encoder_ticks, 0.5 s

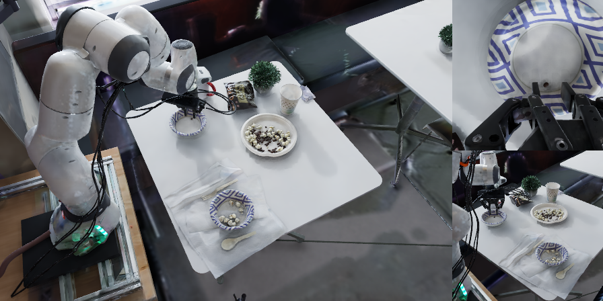R joints 19 26 17 -130 -18 154 0, 418 327 43, 0 0 -100, -78 63 0, 34. Camera 219 -604 1115, 21 54 -82, 93 -36 0
2267,2346,2240,573,1847,3799,2052,34

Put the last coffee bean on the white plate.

2279,2373,2223,578,1831,3820,2057,22
